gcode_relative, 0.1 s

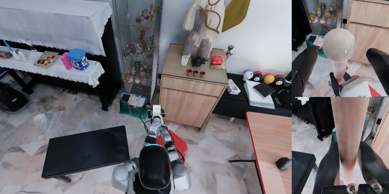R 462 -43 817, 87 37 -32, 41 -91 5, 18. L 450 -48 964, 91 -5 -42, -3 -100 5, 68. Camera -123 20 1797, 64 0 -77, 0 -100 0

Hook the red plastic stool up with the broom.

T1 G91 G1 X0.6 Y-0.7 Z0.5 A0.0 B0.0 C0.0 S0.1
T2 G91 G1 X-2.3 Y-0.3 Z5.2 A0.2 B0.1 C-0.3 S69.4
